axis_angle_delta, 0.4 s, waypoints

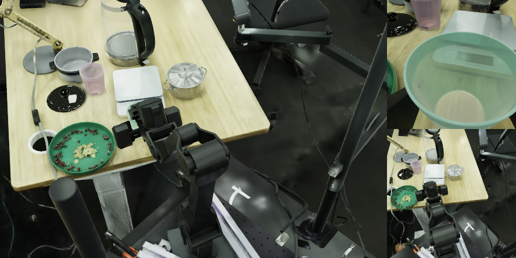R 383 60 66, 88 13 -45, 15 -99 0, 66. Camera -490 167 1010, 63 -19 -75, -29 -96 0

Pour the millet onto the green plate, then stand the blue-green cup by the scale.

position: 0.0 -0.1 -1.9; rotation: -1.00 0.09 0.01 0.6; gripper: 6.1
